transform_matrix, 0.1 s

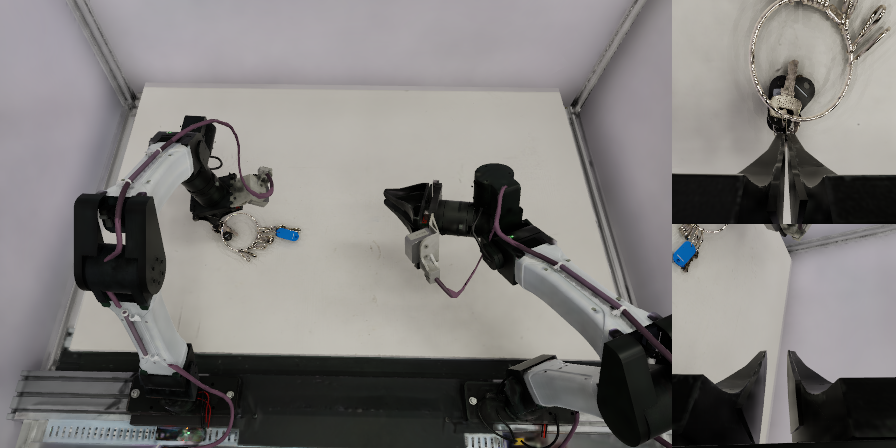R 297 -60 230, 22 95 -23, 37 13 92, 12. L 347 285 67, 5 -24 -97, -99 -11 -3, 2. Camera -171 21 956, 50 1 -87, 2 -100 0
right matrix: -0.902 0.370 0.222 0.297 0.287 0.132 0.949 -0.060 0.322 0.920 -0.225 0.230; gripper: 0.012
left matrix: 0.099 -0.994 0.055 0.347 -0.964 -0.109 -0.242 0.285 0.246 -0.029 -0.969 0.067; gripper: 0.002

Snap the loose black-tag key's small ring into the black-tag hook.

right matrix: -0.902 0.370 0.223 0.297 0.288 0.132 0.948 -0.060 0.321 0.920 -0.226 0.229; gripper: 0.011
left matrix: 0.087 -0.996 -0.002 0.336 -0.964 -0.084 -0.251 0.307 0.250 0.024 -0.968 0.050; gripper: 0.000
